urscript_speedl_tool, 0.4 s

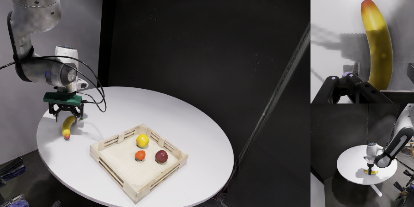R -309 545 755, 0 100 -1, -99 0 -12, 74. Camera 578, 9 44 89, 98 -20 0

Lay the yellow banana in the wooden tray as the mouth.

speedl(in_tool([0.001, 0.001, 0.022, 0.00, 0.00, 0.00]), a=5)
rq_move(31)
